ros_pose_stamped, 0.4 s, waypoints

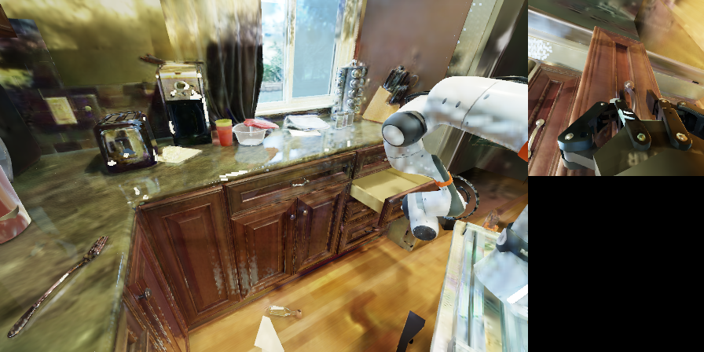R 204 -538 -286, 10 -98 -17, -34 13 -93, 36. Camera 205 602 336, 62 -62 -48, -72 -70 -3
pose: {position: {x: 0.2040, y: -0.5381, z: -0.2861}, orientation: {x: 0.163, y: -0.748, z: 0.639, w: 0.072}}
gripper: {position: 0.0358}

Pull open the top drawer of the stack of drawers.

pose: {position: {x: 0.2283, y: -0.4292, z: -0.2765}, orientation: {x: 0.047, y: -0.724, z: 0.685, w: 0.061}}
gripper: {position: 0.0355}
